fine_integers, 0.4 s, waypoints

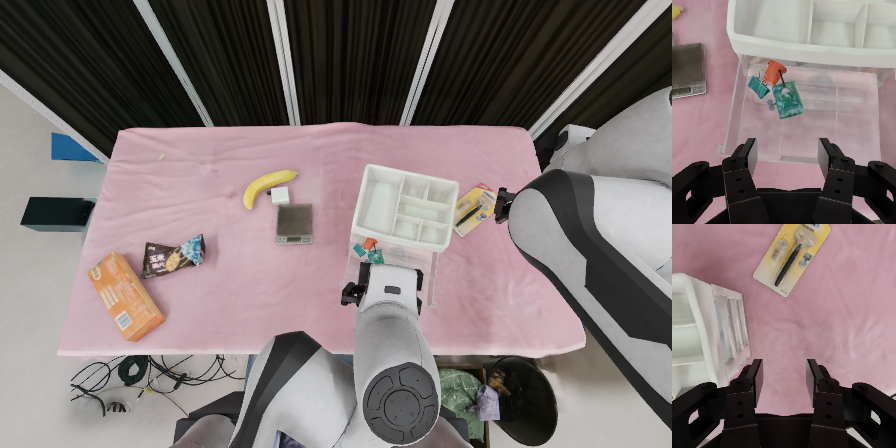R 445 -369 308, 9 -4 -100, -34 -94 1, 35. L 330 -114 240, 47 -7 -88, -13 -99 1, 50. Camera 229 -31 839, 36 0 -93, 0 -100 0
44465,-36852,30788,30693,-5365,1436,3508,33006,-11352,23969,29977,-1982,7537,4999

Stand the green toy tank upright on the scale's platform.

38002,-48303,34177,30576,-7163,342,3546,33755,-11720,23322,30345,-1919,6947,5013
